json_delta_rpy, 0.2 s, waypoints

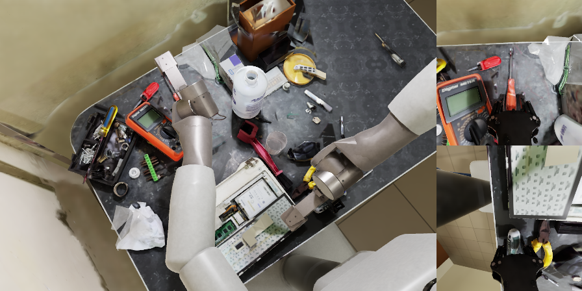R 194 -104 18, -20 -11 -97, 98 3 -21, 36. L 645 91 25, 41 0 -91, 0 -100 0, 42. Camera 261 194 985, 23 -13 -97, -53 -85 -1

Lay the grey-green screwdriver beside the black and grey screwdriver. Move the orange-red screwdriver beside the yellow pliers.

{"right": {"position": {"x": -0.4, "y": -0.5, "z": -1.2}, "rotation": {"roll": 0.2, "pitch": 0.1, "yaw": 0.1}, "grip": 0.16}, "left": {"position": {"x": -0.4, "y": 0.5, "z": -1.0}, "rotation": {"roll": 0.2, "pitch": 0.1, "yaw": 0.1}, "grip": 0.10}}
